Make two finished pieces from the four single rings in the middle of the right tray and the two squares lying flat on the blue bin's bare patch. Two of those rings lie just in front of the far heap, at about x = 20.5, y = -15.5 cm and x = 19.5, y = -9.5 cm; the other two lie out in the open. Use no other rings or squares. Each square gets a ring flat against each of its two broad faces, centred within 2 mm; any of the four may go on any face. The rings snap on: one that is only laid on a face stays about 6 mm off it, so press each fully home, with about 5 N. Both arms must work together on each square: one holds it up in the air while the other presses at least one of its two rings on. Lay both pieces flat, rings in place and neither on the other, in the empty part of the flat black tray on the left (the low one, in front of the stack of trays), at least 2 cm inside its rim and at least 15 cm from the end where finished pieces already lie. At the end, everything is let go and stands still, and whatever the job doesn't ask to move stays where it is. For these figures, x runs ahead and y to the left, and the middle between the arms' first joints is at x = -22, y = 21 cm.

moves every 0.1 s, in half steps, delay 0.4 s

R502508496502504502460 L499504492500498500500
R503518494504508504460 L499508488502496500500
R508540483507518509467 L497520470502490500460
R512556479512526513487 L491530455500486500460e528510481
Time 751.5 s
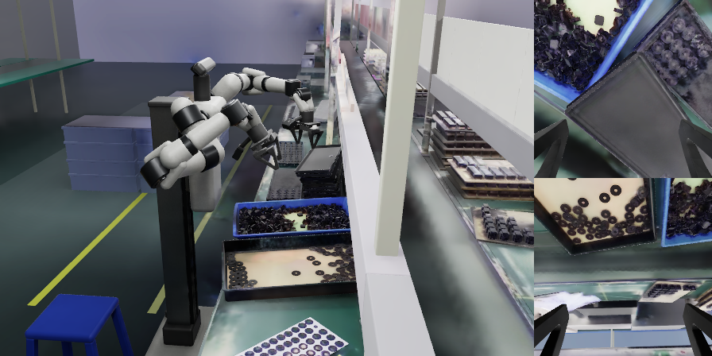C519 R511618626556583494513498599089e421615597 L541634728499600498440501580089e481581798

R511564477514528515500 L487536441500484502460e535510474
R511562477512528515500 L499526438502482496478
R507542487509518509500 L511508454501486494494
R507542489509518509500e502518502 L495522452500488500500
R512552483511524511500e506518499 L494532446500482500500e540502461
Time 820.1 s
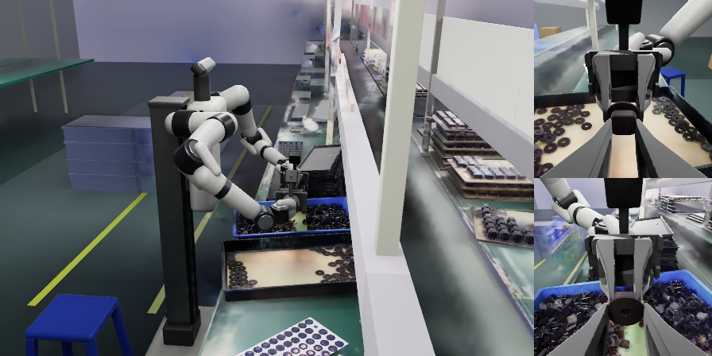C519 R524650650511501599599500489027e447601590 L524651651489500401401500511018e487637776

R499498506
R499496506
R499498506
R499498506
R499498506
R499496506
R498496504
R498496504
R498496504
R498496504
R498496504 L498500500500500500525
R498496504 L498500500500500500525
L500500500500500500518
R502500496 L496498498
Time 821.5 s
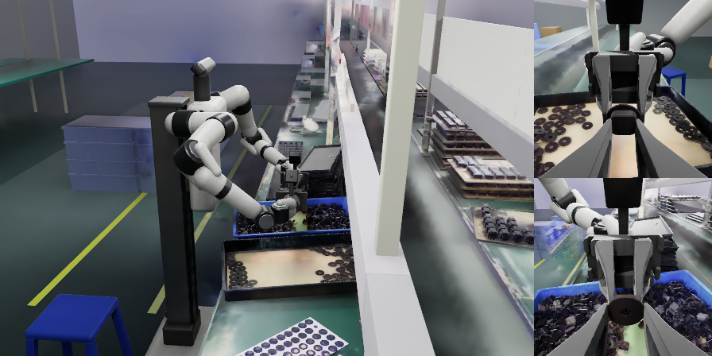C519 R524650650512501599599500488027e447601590 L525651651489501401401500511018e487637776

R502502482
R500502468
R505514451486500504500
R513522440476502505500
R525530433466502506500
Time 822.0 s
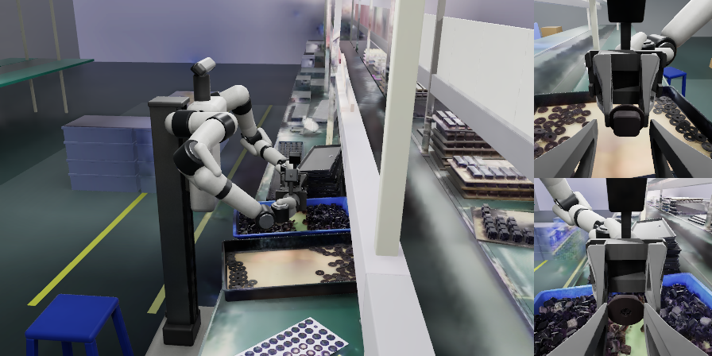C519 R524650651511500599599500489027e447601590 L524651651489501401401500511041e487637776

R531536434462502506500
R520522460476502505500
R520520462476502505500
R524534447467502508500
R521522455476504505500
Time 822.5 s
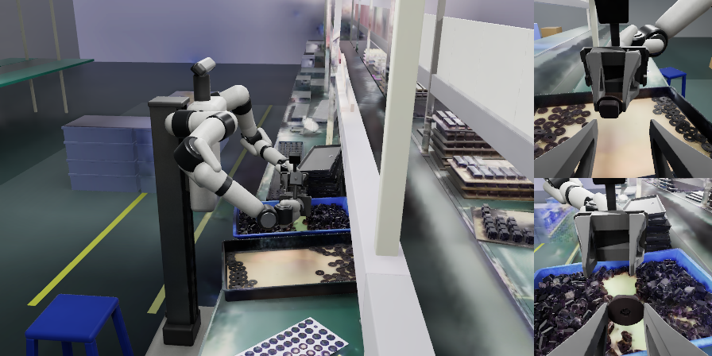C519 R527654639512516598599502488027e448599590 L524651651489500401401500511041e487637776

R525514457476504503500
R528530446468504506500
R523522457476504503500
R526518459476504503500
R528532446469504508500
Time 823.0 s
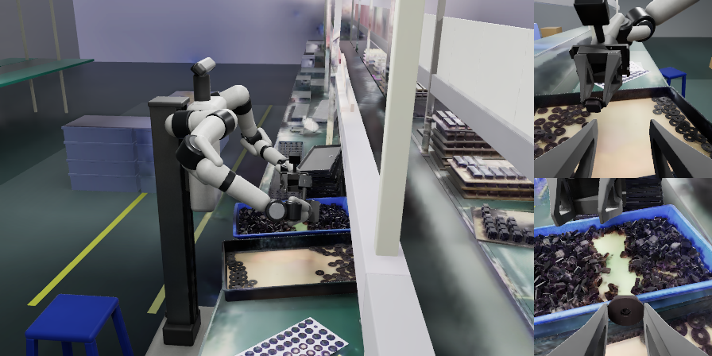C519 R532660630511538592599503486027e449598590 L524651651489500401401500511041e487637776

R529530440463506508500
R522522449462504506500
R513518458462504506500e500498498
R510514467462504506500e498494498
R501518470462502506500
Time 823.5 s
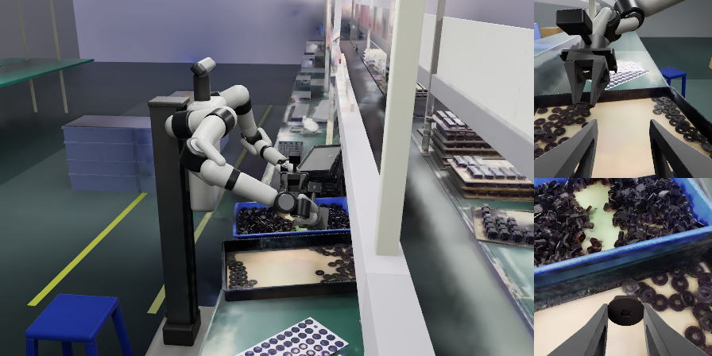C519 R539668617511564576598505482027e451599590 L524651651489500401401500511041e487637776

R494526464463504510500
R500520466463504508500
R506512467460504506500
R507510469462502506500
R503516472465502508500
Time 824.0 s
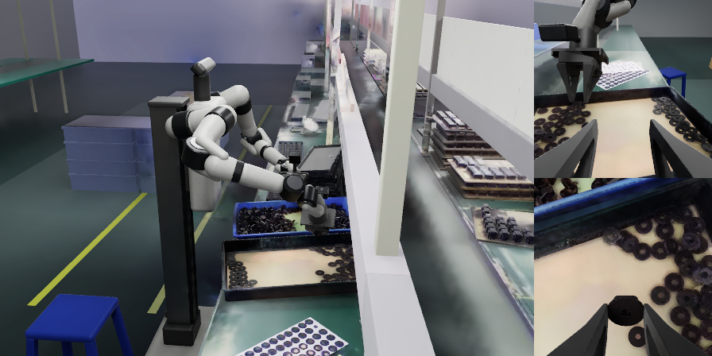C519 R542672609509584553598504478027e452598590 L524651651489500401401500511041e487637776

R503518470463504508500
R503516473465504508500
R502518480471502507500
R502524482475502507500e511536507
R499518492487500506500e504528504
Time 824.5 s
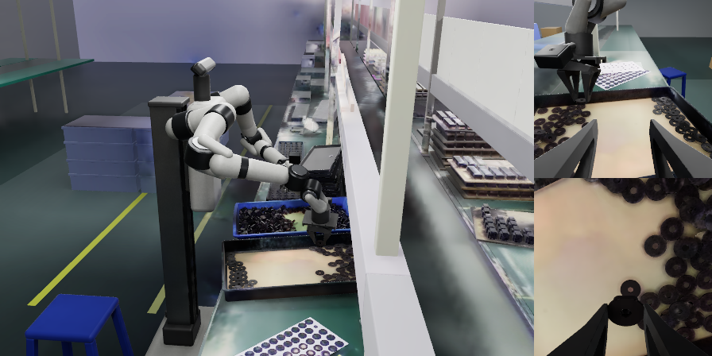C519 R543677599504598517596501473027e454599591 L524651651489500401401500511041e487637776

R496522500
R494524497
R495524494
R493522493
R493520493
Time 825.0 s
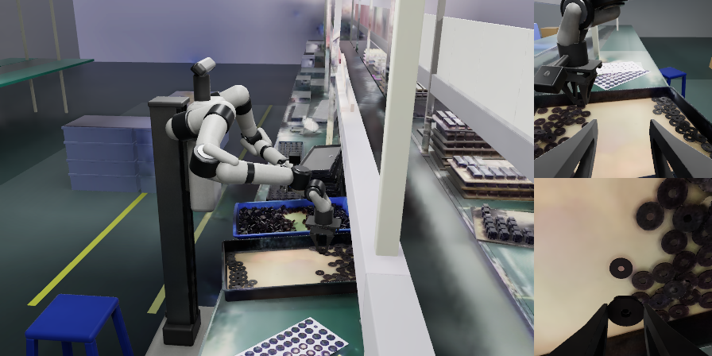C519 R544680596501600500596499472027e457604592 L524651651489500401401500511041e487637776

R495516492
R495516494
R495516494
R493520493
R493518493
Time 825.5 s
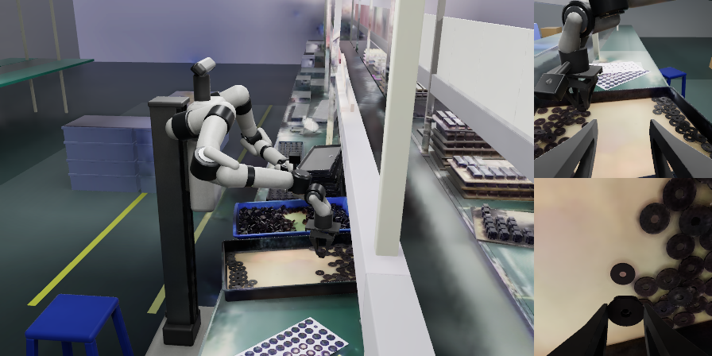C519 R544684596500600500596500472027e457607593 L524651651489500401401500511041e487637776

R493514493
R495508492
R495506492
R495506492
R495506494
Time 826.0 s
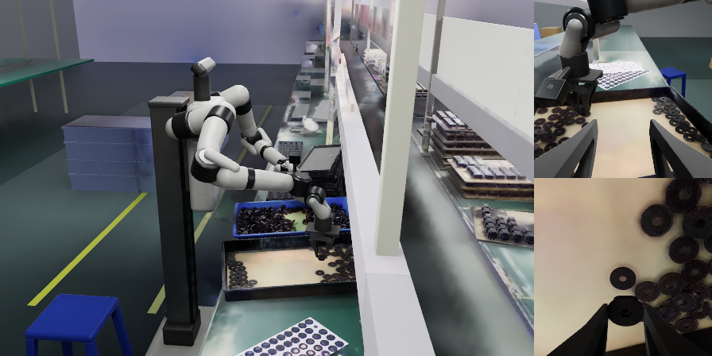C519 R544686596500600500596500472027e458608593 L524651651489500401401500511041e487637776

R496504496
hold
hold
hold
hold
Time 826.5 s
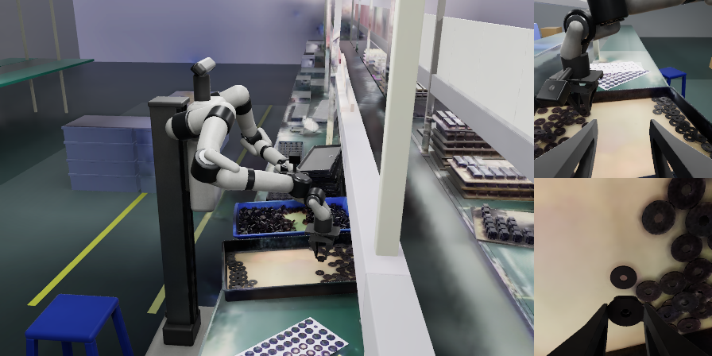C519 R544686595499600500596501472027e458608593 L524651651489500401401500511041e487637776

R498506498
R498512498
R496514498
R498512498
R500512502
R500514500
R500512502
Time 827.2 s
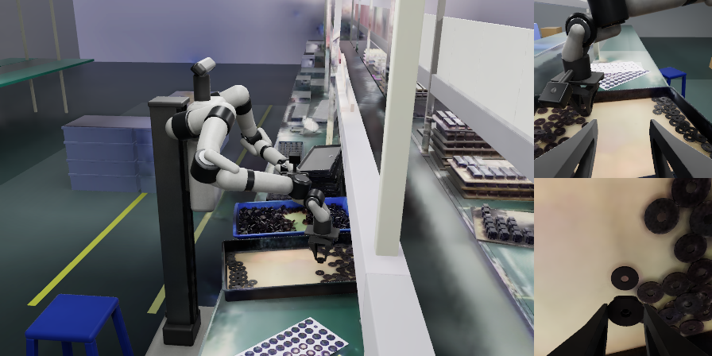C519 R543688595499600500596501472027e457609593 L524651651489500401401500511041e487637776

R500508502
hold
hold
hold
hold
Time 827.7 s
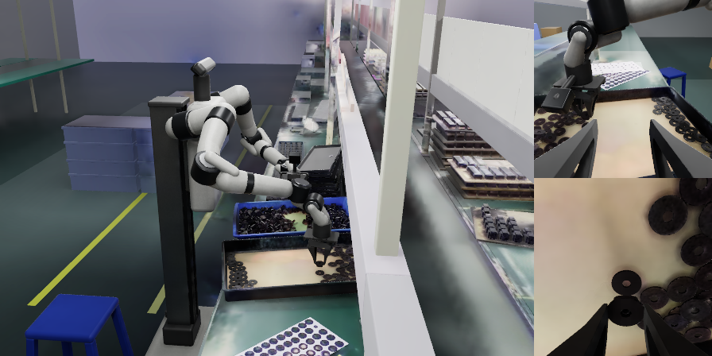C519 R543691595499600500596501472027e458610593 L524651651489500401401500511041e487637776

R502504500500500500509
R502508502
R500508502
R500506502
R500504500
R500504500
R498506502
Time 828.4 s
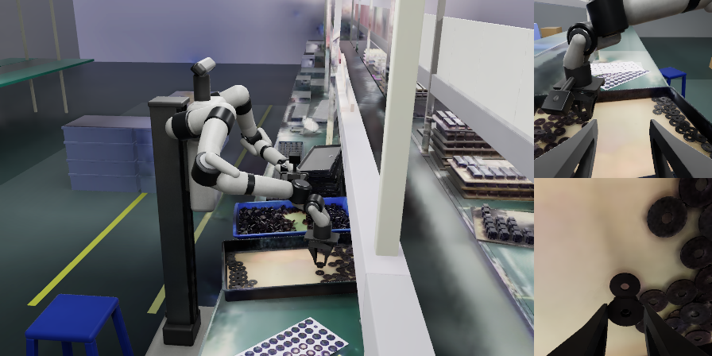C519 R543692595499600500596501472027e458611594 L524651651489500401401500511041e487637776

R498506500
R498506502
R500506500
R500516500
R500526500
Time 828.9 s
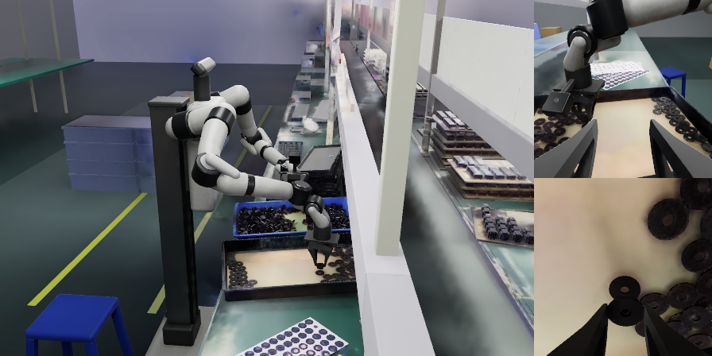C519 R543693595499600500596501472027e458612594 L524651651489500401401500511041e487637776

R496530504
R496526504
R498516504
R498510502
R498480502
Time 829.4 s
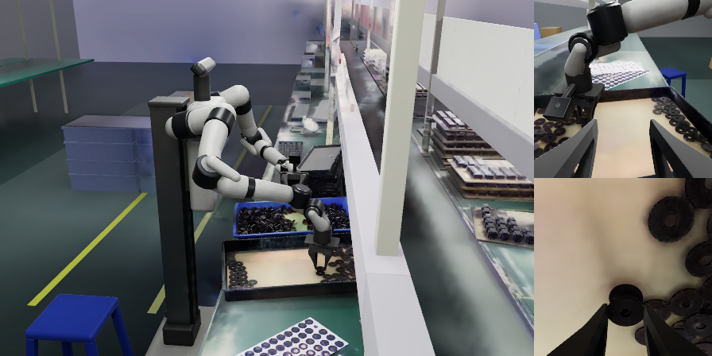C519 R543696594499600499596500472027e458614595 L524651651489500401401500511041e487637776

R498450502
R500454502
R504474496
R500492498
R496498502
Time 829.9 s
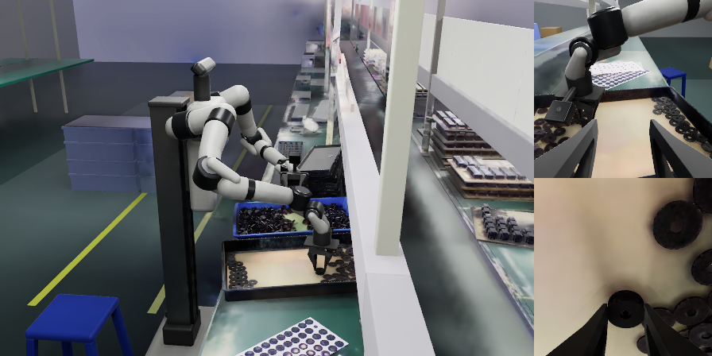C519 R543696595499600500596501473027e459614595 L524651651489500401401500511041e487637776

R496498502
R498496504
hold
hold
hold
